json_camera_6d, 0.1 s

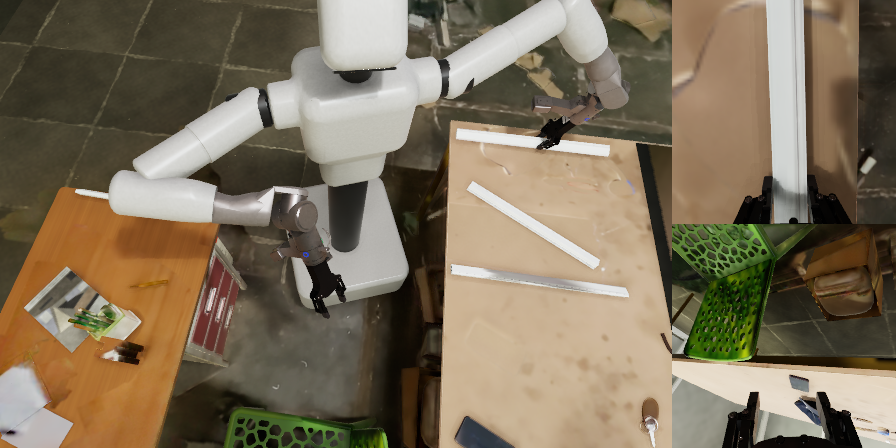R -6 197 990, 32 85 42, 64 -52 57, 54. L 674 -271 1343, -28 35 90, 14 -91 40, 31. Camera 1151, 0 -40 -92
{"right": {"position": [-0.006, 0.197, 0.990], "rotation": [-0.703, -0.083, 0.706, 0.636, -0.519, 0.572], "gripper": 0.054}, "left": {"position": [0.674, -0.271, 1.343], "rotation": [-0.951, -0.233, -0.203, 0.138, -0.908, 0.397], "gripper": 0.031}}

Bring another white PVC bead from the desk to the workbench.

{"right": {"position": [-0.006, 0.197, 0.990], "rotation": [-0.704, -0.083, 0.706, 0.635, -0.519, 0.572], "gripper": 0.054}, "left": {"position": [0.674, -0.270, 1.345], "rotation": [-0.950, -0.235, -0.204, 0.139, -0.907, 0.398], "gripper": 0.000}}
